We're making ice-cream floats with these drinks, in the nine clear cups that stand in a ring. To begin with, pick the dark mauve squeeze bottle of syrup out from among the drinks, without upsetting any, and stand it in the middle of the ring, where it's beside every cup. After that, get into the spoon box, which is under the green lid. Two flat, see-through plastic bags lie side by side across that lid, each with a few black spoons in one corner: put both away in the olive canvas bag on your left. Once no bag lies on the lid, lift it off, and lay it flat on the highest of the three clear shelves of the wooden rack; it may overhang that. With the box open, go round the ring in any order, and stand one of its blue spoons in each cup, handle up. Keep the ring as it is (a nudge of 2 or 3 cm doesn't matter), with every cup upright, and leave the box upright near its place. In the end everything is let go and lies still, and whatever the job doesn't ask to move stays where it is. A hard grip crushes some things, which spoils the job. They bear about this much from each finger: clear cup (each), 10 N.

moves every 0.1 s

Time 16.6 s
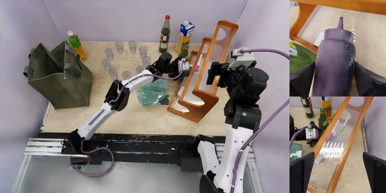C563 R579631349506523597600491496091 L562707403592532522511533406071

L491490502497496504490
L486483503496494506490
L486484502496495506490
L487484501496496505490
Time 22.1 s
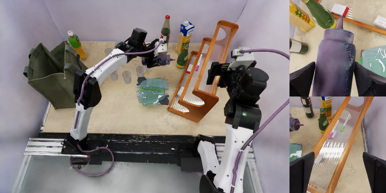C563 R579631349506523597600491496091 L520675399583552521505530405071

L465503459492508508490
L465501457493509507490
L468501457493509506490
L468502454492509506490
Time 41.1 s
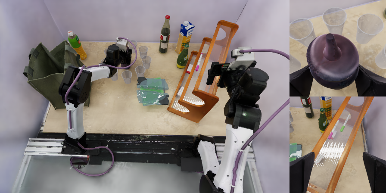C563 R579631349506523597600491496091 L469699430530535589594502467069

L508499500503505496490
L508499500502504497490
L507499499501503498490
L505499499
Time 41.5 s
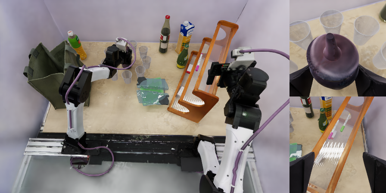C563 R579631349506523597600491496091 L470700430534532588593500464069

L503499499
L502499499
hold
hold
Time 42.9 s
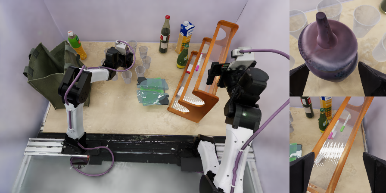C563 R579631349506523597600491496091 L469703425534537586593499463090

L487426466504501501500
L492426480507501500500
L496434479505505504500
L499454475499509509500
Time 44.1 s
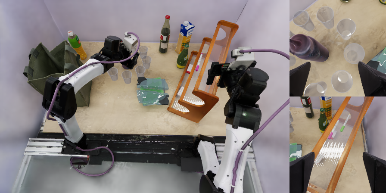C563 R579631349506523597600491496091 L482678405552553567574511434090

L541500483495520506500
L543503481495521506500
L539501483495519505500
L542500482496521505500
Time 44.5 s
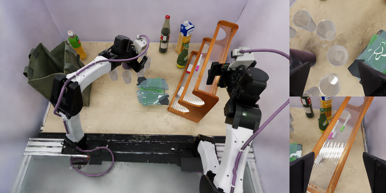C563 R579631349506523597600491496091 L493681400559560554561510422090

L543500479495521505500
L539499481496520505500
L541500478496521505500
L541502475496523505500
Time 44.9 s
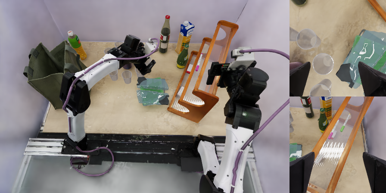C563 R579631349506523597600491496091 L504682395564566540547509412090

L536501477496521504500
L537503475496522504500
L537505472495524505500
L531502476496521504500
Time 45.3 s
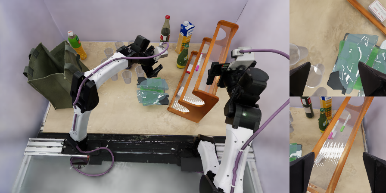C563 R579631349506523597600491496091 L515685389566570526530507405090

L529506475496522504500
L524509474496521504500
L522508477496520503500
L516504481497516502500
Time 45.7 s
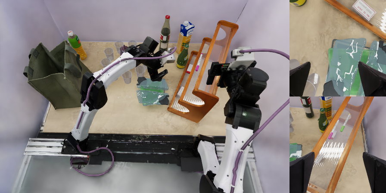C563 R579631349506523597600491496091 L522689384566574512514504401090

L513505482497515501500
L510504484497513501500
L511502487498513500500
L511502488498512499500
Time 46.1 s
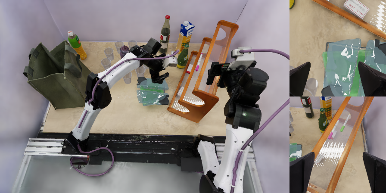C563 R579631349506523597600491496091 L525692382565576505505503400090

L510503487498511499500
L509502486498511499500
L510500488498510499500
L511499489498510498500
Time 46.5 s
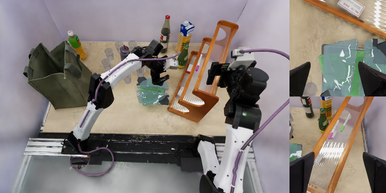C563 R579631349506523597600491496091 L526694381564577500499501400090

L510498489498509498500
L507498489498508499500
L505495490499506498500
L505493492499505498500
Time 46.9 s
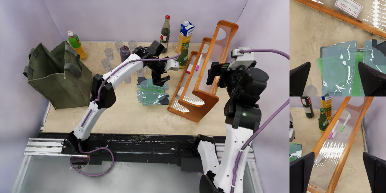C563 R579631349506523597600491496091 L527696380563577498496500400090

L505493492499505498500
L505493492499505498500
L505493493499504498500
L503497494499503498500
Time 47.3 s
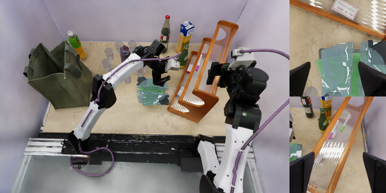C563 R579631349506523597600491496091 L528694378565576495492500400090

L501500497
hold
L499501501
L498502501
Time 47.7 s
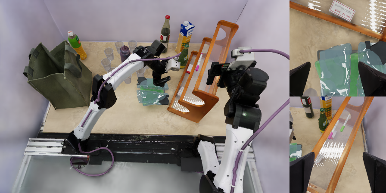C563 R579631349506523597600491496091 L528694378565575494491500400090

L498502501
L498502501
hold
L500498502
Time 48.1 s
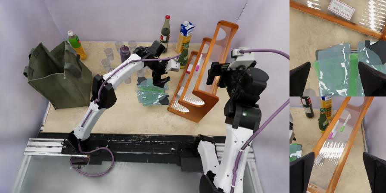C563 R579631349506523597600491496091 L528695377565576493491498400090

L500497502
L500497502
L500497502
L501496502
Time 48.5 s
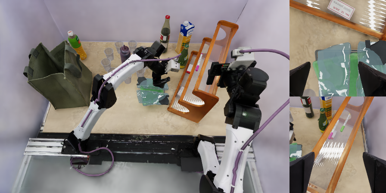C563 R579631349506523597600491496091 L528695377564576493491498400090

L501495502
L501495501
L500505502501500502500
L500514502501500504500
L499520502502500506500
L499520503501499506500
L499524502501500506500
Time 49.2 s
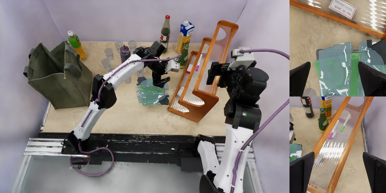C563 R579631349506523597600491496091 L528696378564577494491499400090

L500528501500500506500
L500529501500500506500
L500531500500500506500
L499533500499500506500
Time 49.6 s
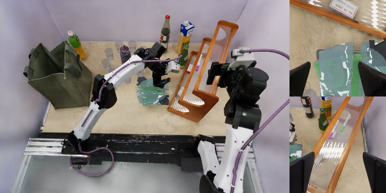C563 R579631349506523597600491496091 L528698378563578495492500400090

L499533500499500506500
L499530500500500506500
L500528500500500505500
L499526500500500505500
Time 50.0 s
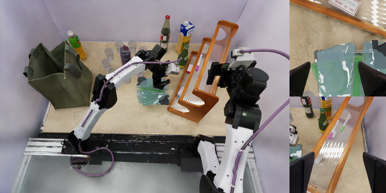C563 R579631349506523597600491496091 L528702378561579495492500400090

L499521500500500505500
L499518500500500504500
L499518500500500504500
L499518499500500504500
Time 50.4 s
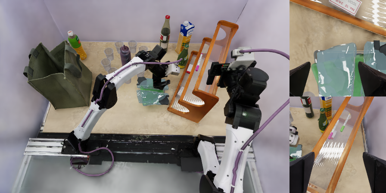C563 R579631349506523597600491496091 L528703378561579495492501400090

L499517499499501504500
L499515498499501504500
L499509499
hold
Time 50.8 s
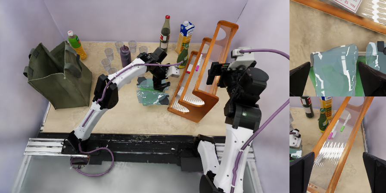C563 R579631349506523597600491496091 L528707378559581494491500400090

hold
hold
hold
hold
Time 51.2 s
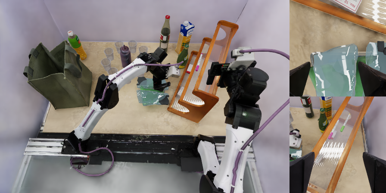C563 R579631349506523597600491496091 L528707378558581495491500400090

hold
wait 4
L499500500499499500494
L499500500499499500494
L499500500499499500488
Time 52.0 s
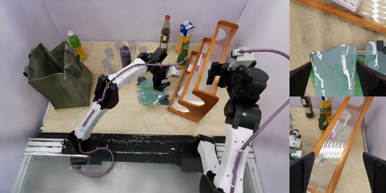C563 R579631349506523597600491496091 L528707378558581494491499400084

L500499501500499499488
L500499501500499499488
L500499502500500499488
L501499501500500499488
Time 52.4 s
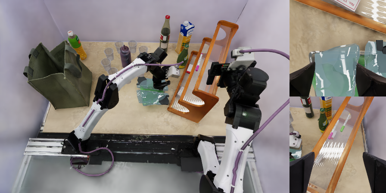C563 R579631349506523597600491496091 L528707377558582494491499400070

L501499501500500499488
L502499500500500499488
L501499500500500499494
L502499500500500499494
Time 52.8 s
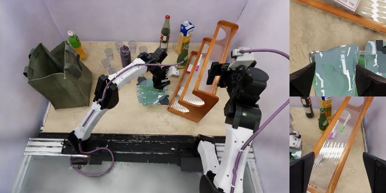C563 R579631349506523597600491496091 L528707377558582494491499400069

L501492501501500499494
L501485500501500499504
L501472500500500496500
L501460500500500492500
L501457500500500491500
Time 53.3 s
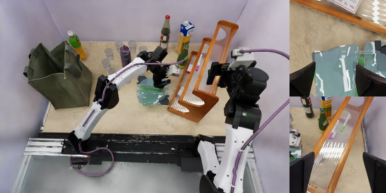C563 R579631349506523597600491496091 L528704378559581494491500400069

L501458497499501491500
L500459497499501491500
L501460498500500492500
L501463498501500493500
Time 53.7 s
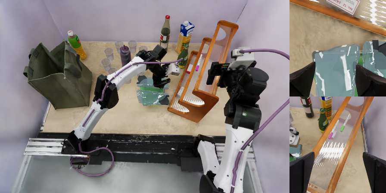C563 R579631349506523597600491496091 L528703378560580493491498400069

L501464497501500493500
L501464498501500493500
L501464497501500493500
L501466498501500494500
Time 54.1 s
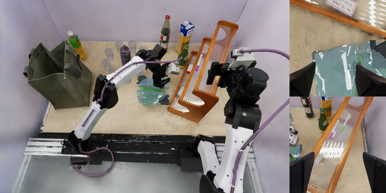C563 R579631349506523597600491496091 L528700377562578492490498400069

L501472499502500495500
L501482500501500497500
L500496500
L500507500
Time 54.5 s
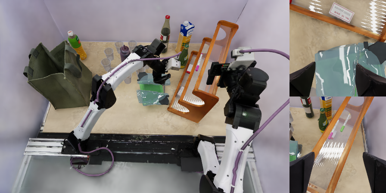C563 R579631349506523597600491496091 L529691377566575494490501400069

L499512500
L499514501
L499514501
L500513501
L500513501
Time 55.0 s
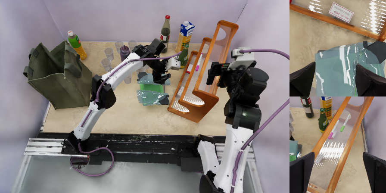C563 R579631349506523597600491496091 L528691377566575494490500400070

L500512501
L500511501
L500507501
L500502501
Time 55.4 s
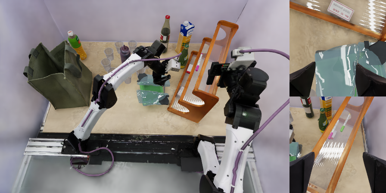C563 R579631349506523597600491496091 L528694377565576493490498400070

hold
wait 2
L487479502503493500500
L474460503504487500500
L460442504506480499500
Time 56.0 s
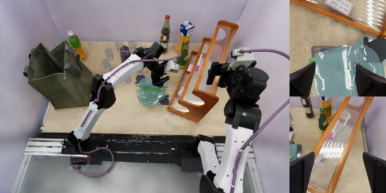C563 R579631349506523597600491496091 L524696376561579493495495400070

L469434507509483496500
L468422509513481494500
L465426508513480494500
L454437502510477496500
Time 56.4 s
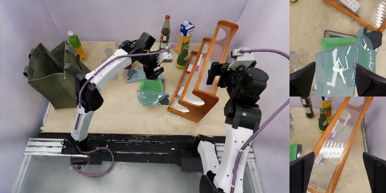C563 R579631349506523597600491496091 L514677377564576510512503401070

L444440501509474496500
L440436503511472495500
L439436503513472494500
L439438501514472493500
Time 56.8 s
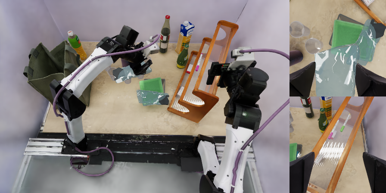C563 R579631349506523597600491496091 L496662377560574530536509407070

L437445499514473492500
L435449499514472492500
L441455500514475492500
L449459501513477492500
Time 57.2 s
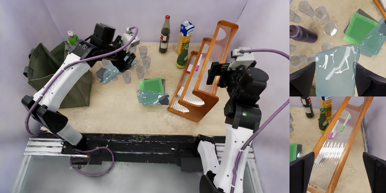C563 R579631349506523597600491496091 L477649375554566551558514420070

L456464501513480493500
L471475503510486495500
L470477502510486495500
L467475501511485494500
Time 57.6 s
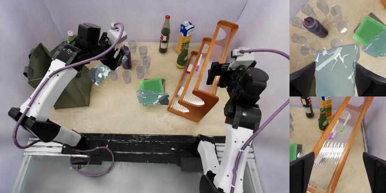C563 R579631349506523597600491496091 L467643374549561562569516430070

L460473499512483493500
L455466496514482492500
L455462495516482492500
L458465496515483493500
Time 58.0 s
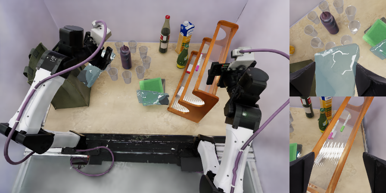C563 R579631349506523597600491496091 L454637372541553574580517443070

L459468496515482493500
L458471497515482493500
L460473497514483493500
L459471495515483493500
